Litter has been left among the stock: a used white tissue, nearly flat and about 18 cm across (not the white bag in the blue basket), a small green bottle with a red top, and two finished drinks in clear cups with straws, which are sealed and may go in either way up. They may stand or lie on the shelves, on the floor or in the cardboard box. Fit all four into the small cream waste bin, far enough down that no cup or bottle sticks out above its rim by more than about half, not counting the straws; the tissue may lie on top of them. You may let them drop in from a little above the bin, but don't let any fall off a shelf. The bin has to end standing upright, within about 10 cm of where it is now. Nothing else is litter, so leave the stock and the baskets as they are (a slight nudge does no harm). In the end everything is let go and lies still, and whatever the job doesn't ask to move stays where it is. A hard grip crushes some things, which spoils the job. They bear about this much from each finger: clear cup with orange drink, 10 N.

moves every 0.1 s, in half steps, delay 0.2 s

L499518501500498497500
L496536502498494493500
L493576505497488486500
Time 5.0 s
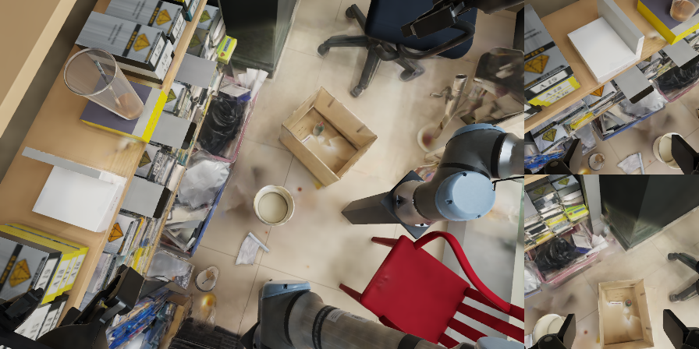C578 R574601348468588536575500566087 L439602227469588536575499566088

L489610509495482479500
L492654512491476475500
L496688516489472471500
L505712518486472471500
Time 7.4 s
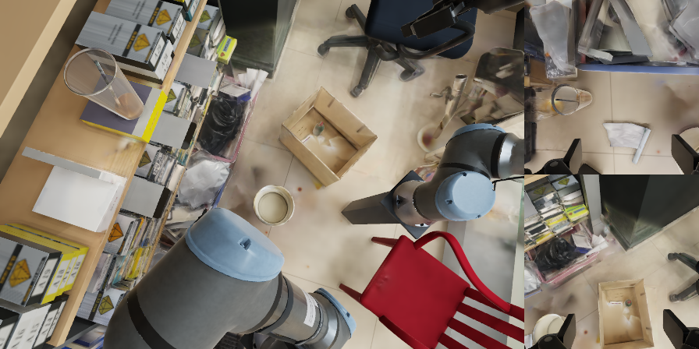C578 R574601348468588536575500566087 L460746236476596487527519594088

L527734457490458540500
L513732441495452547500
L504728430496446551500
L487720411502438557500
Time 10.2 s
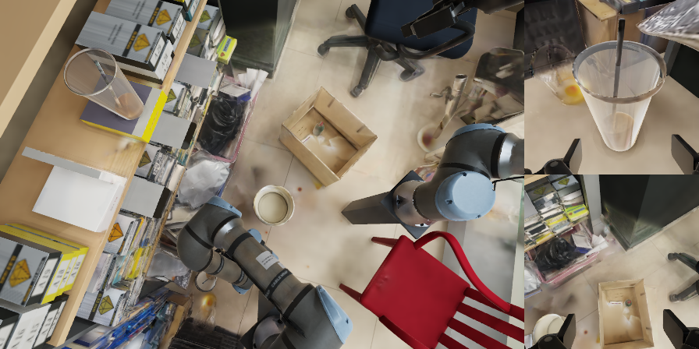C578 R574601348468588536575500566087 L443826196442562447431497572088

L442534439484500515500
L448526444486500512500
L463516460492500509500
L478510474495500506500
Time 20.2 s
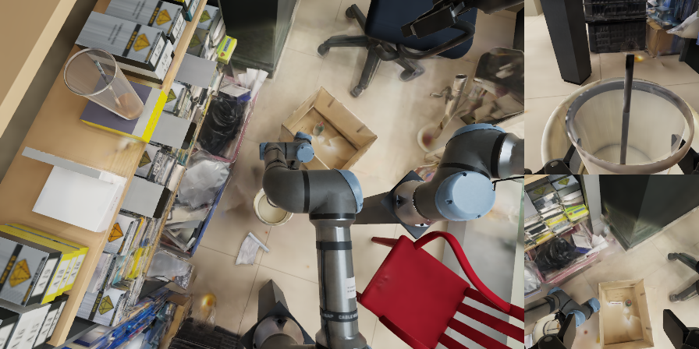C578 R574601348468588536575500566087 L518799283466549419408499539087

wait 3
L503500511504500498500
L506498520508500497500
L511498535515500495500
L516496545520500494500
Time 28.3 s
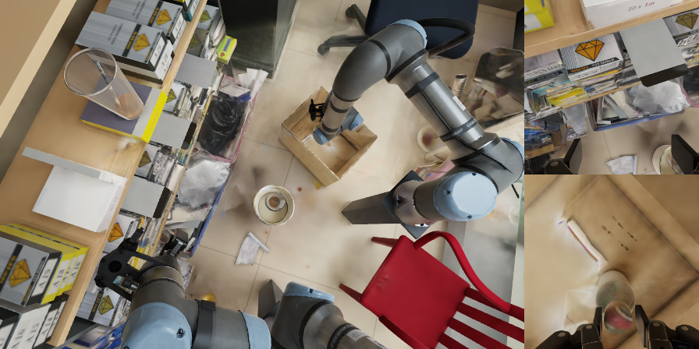C578 R581822388501600500496500600033 L442649235465591523554500584087

R500500500499500501467
R500500500500500500467
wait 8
R500490500
R500480500
R500460500
R500442500
R499438501
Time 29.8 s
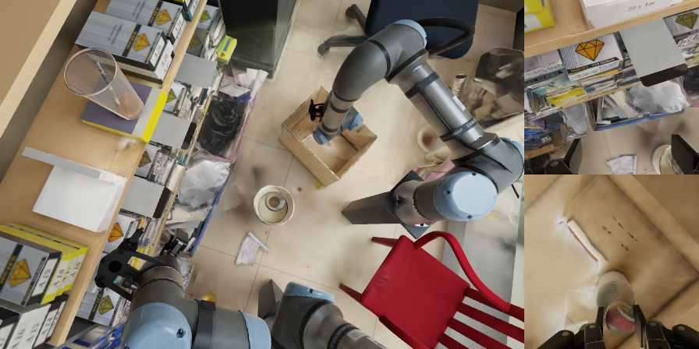C578 R581821388501600500496500600033 L442649235465591523554500584087

R499440501
R499454501
R497468503
R497480503
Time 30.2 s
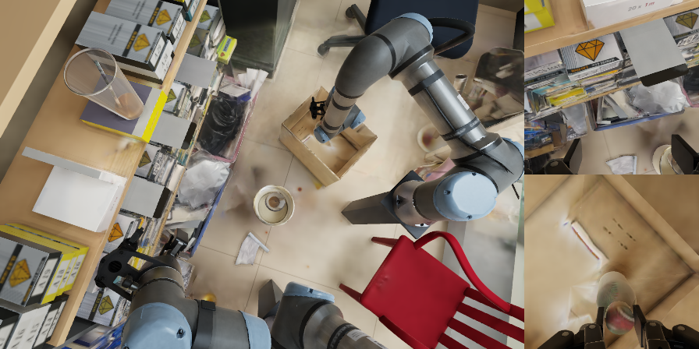C578 R581815388501600500496500600033 L442649235465591523554500584087

R497488503
R499492501
R499494501
R499496501
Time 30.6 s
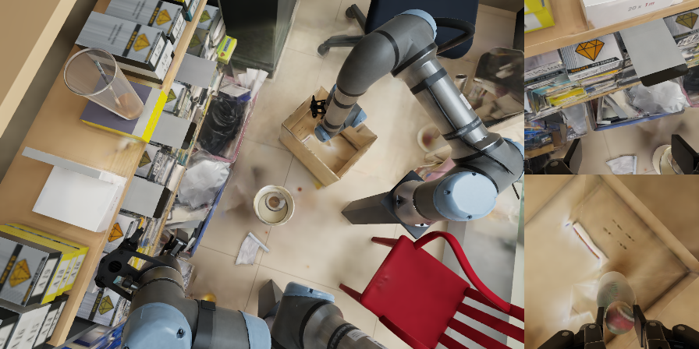C578 R581813388501600500496500600033 L442649235465591523554500584087

R499496501
hold
hold
hold
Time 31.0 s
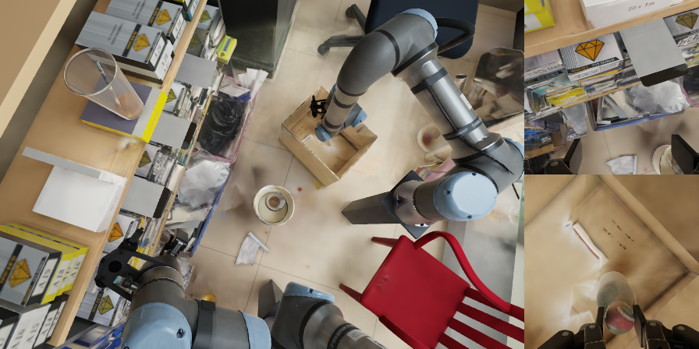C578 R581812388501600500496500600033 L442649235465591523554500584087

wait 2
R497484494
R495468490
R491428478
R486394468499498501490
R480354454
R477322443
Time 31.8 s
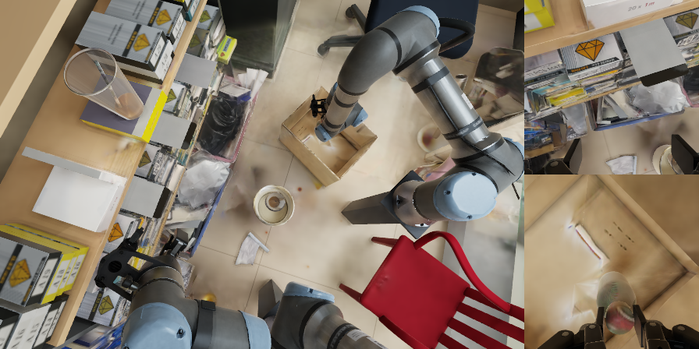C578 R581808387501600500496500600033 L442649235465591523554500584087

R473300434500496500490
R473286429
R466284419
R461286409500496500490
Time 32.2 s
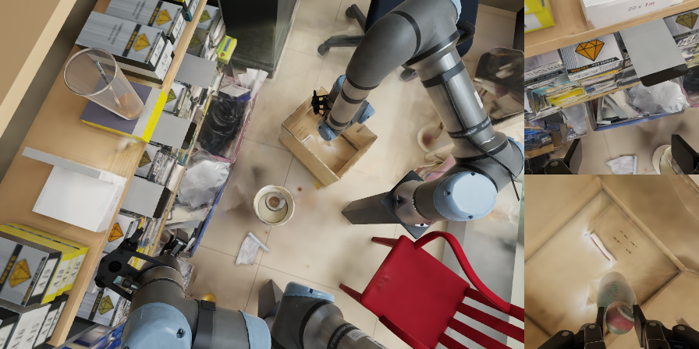C578 R578788381500600500495500600033 L442649235465591523554500584087

R445304389
R433320370
R413356346
R399388330
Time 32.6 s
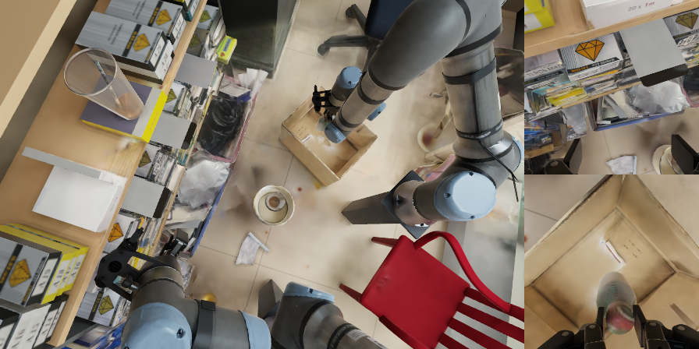C578 R572762371500600500494500600033 L442649235465591523554500584087

R387428316
R378458308
R372480302
R369494303
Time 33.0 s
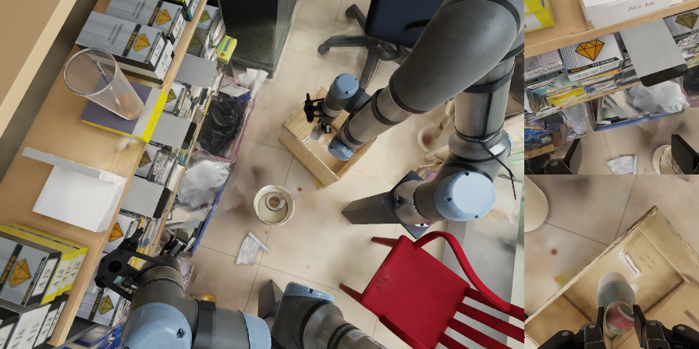C578 R558747349500600500493500600033 L442649235465591523554500584087

R368500301
R368504301
R366506300
R368508298
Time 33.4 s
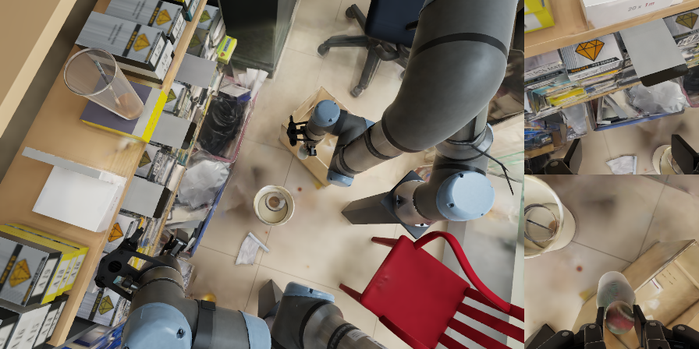C578 R544746328500600500493500600033 L442649235465591523554500584087

R368512298
R369512300
R374526307
R377538315
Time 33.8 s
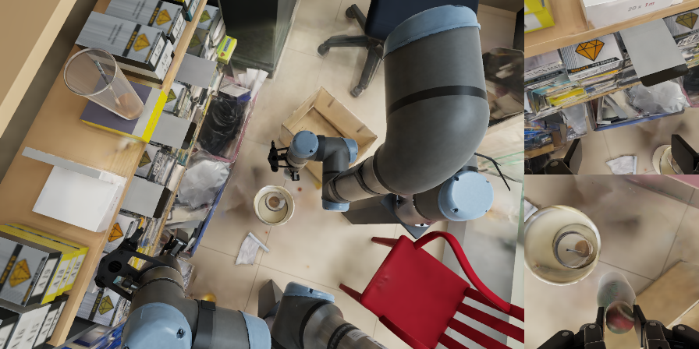C578 R528746305500600500493500600033 L442649235465591523554500584087

R390568336
R401594357
R422618387
R437634415
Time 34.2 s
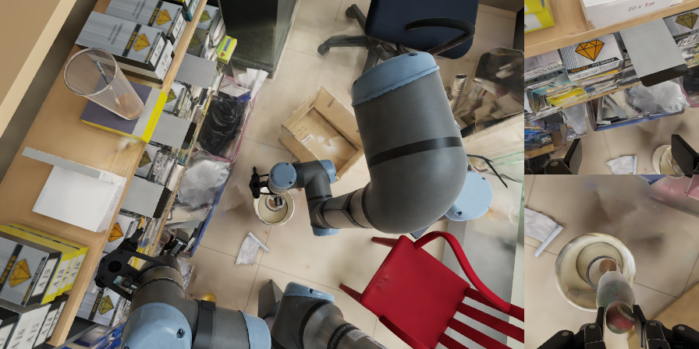C578 R513751283500600500493500600033 L442649235465591523554500584087

R457626441
R470612462
R484580477
R491552489
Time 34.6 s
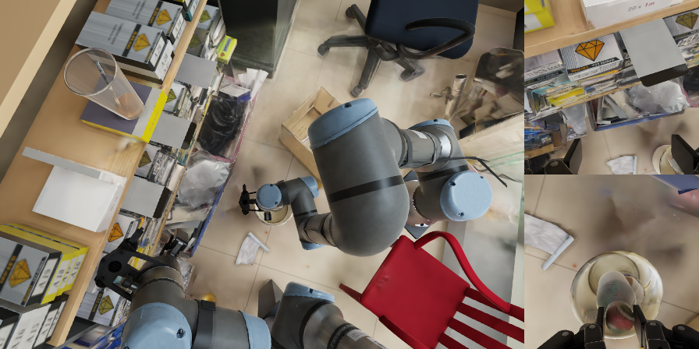C578 R504765271500600500493500600033 L442649235465591523554500584087

R497530494
R500516497
R501510499
R500506500
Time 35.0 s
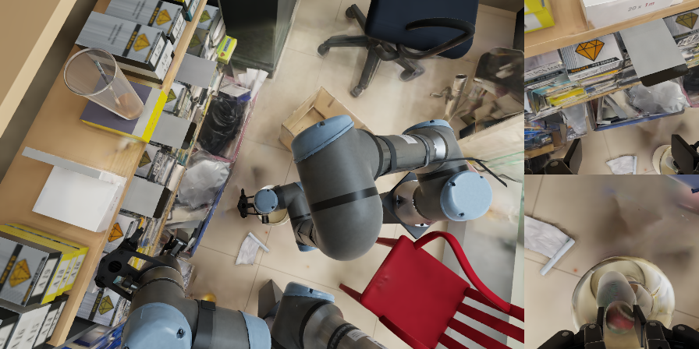C578 R502772269500600500493500600033 L442649235465591523554500584087

R500504500
hold
hold
hold
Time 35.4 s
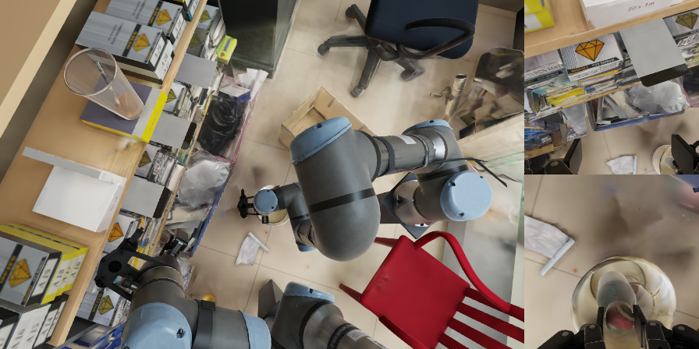C578 R502773269500600500493500600033 L442649235465591523554500584087

hold
R501510493
R501520487
R499532480
R498542476
R496550480500498500490
R498554485
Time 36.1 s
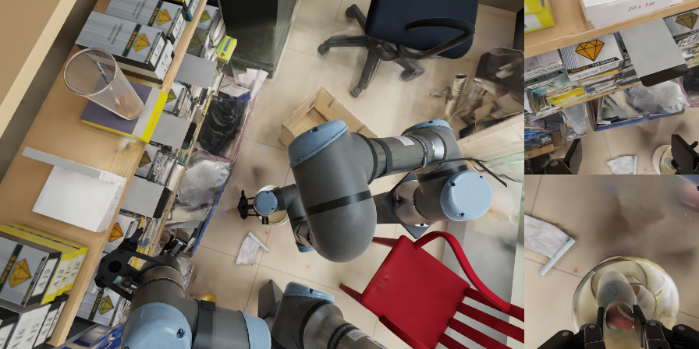C578 R503776268500600500493500600033 L442649235465591523554500584087

R497558492
R496560496
R494566503500500497490
R492570506
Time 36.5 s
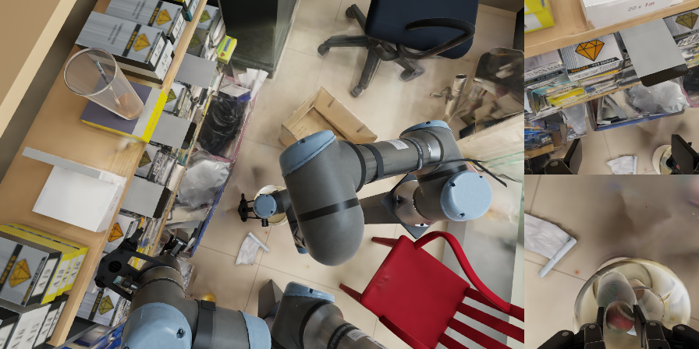C578 R502782266500600500493500600033 L442649235465591523554500584087

R489578515
R487582520501500496490
R485586525
R485590527501500496490
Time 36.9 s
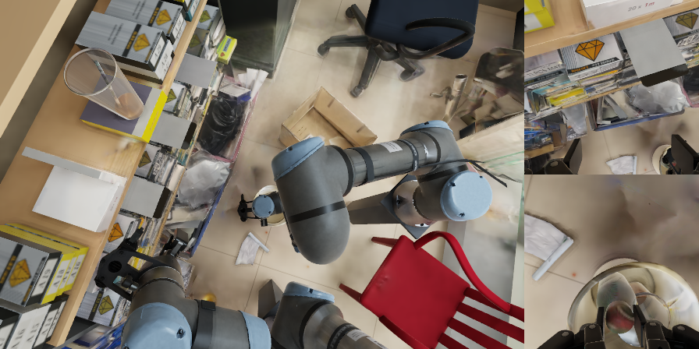C578 R501790267502600500493500600033 L442649235465591523554500584087

R488588530
R491586530
R495576528
R497568527
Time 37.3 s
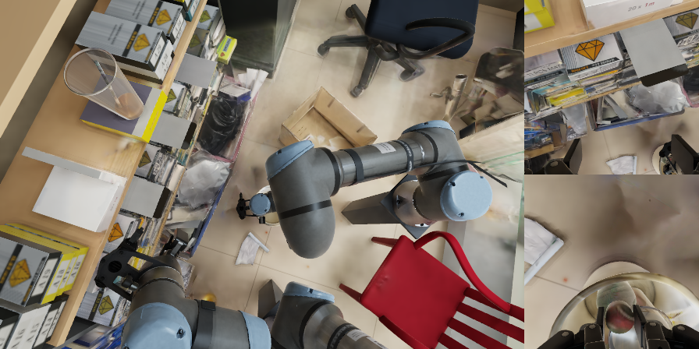C578 R500800270503600501493499600033 L442649235465591523554500584087

R498550520
R498532514
R499518510
R500508506
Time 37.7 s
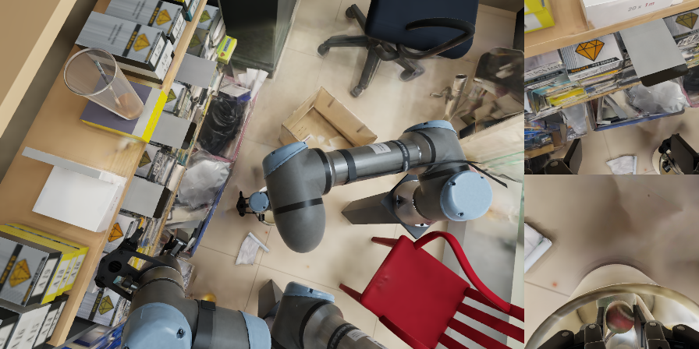C578 R499809273504600501493499600033 L442649235465591523554500584087

R500504503
hold
hold
hold
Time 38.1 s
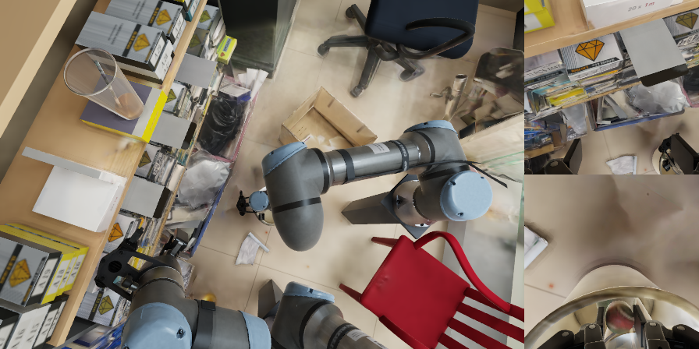C578 R499810273504600501493499600033 L442649235465591523554500584087

hold
R500498500499500499514
R500498500499500499512
R500498500499500499512
R499498499499500499512
